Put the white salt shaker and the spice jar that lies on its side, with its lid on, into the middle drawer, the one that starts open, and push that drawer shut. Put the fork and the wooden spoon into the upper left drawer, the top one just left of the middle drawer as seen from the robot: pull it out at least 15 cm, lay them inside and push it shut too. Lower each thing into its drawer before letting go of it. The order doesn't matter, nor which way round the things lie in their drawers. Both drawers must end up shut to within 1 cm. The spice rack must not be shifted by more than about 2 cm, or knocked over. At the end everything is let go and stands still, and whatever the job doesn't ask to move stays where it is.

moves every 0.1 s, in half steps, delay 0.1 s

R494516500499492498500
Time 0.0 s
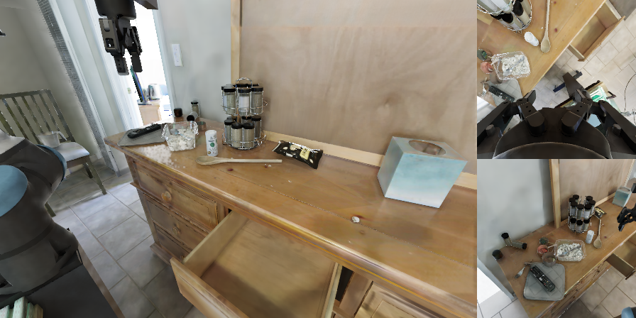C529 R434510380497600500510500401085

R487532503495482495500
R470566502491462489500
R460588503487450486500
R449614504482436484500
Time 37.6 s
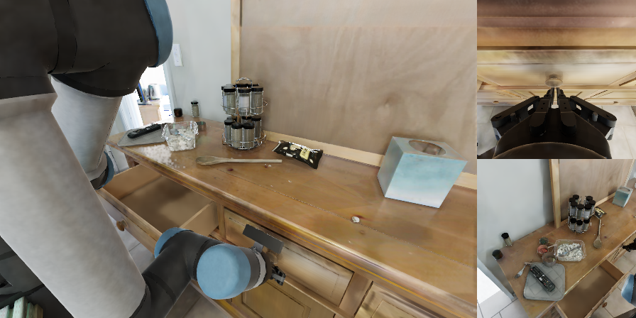C529 R520631334537577552582500443008

R462454452503506505500
R450428442504512509500
R445386458505526518500
R450364478506536524500
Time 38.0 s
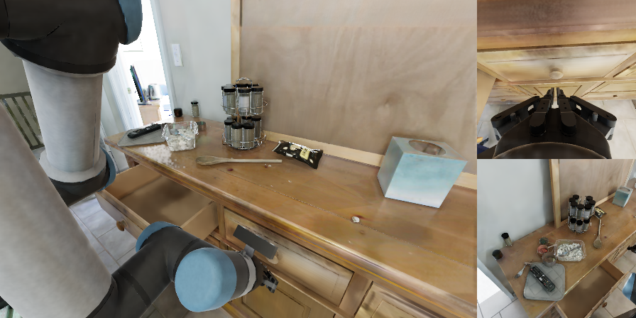C529 R513623327536578552579505439008

R456348502506544531500
R457346511503544532500
R465348534499542533500
R471352550495540532500
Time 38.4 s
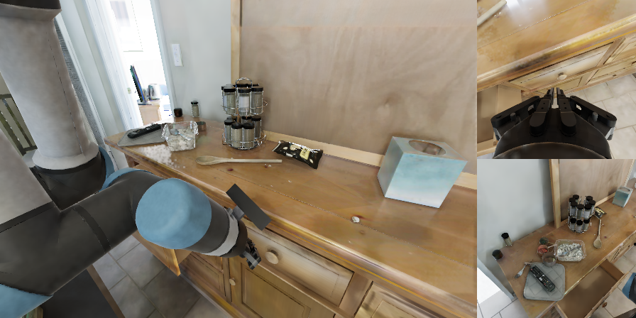C529 R505596327533583546558521421008

R485368581489534530528
R493380600486528527528
R494406625484524527526
R487424634482526528514
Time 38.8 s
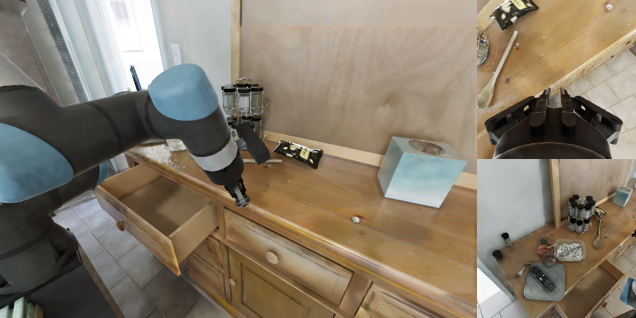C529 R502573343524591534536525410028

R480450646480526528500
R477462647478526525500
R472480650479526523500
R468486651479526523500
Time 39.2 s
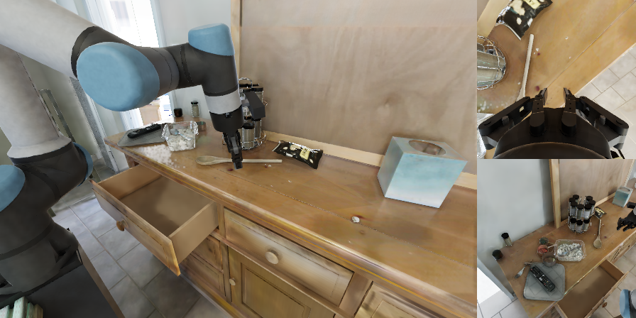C529 R498564370512597519517517403036

R469504639482522520500
R471514625482520518500
R482532578489514509500
R490538543493508504500
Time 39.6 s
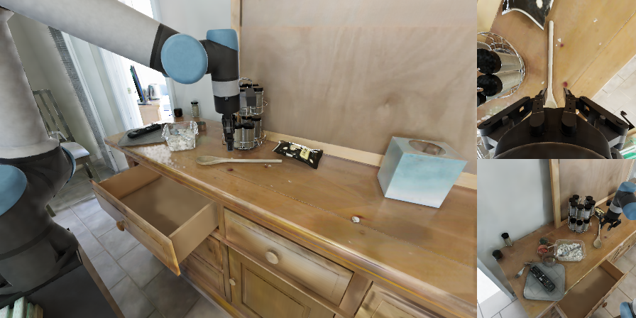C529 R493565394501600507501507400036

R500528508
R499512502
hold
hold
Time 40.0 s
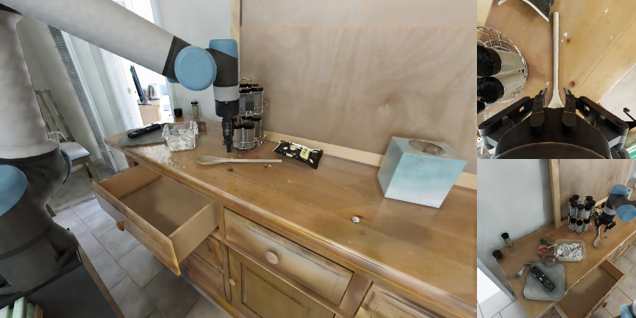C529 R492569398500600505499505400036

R502516499504500501500
R504534499508502500500
R504548499508502500500
R504550499506502500500
R502542501
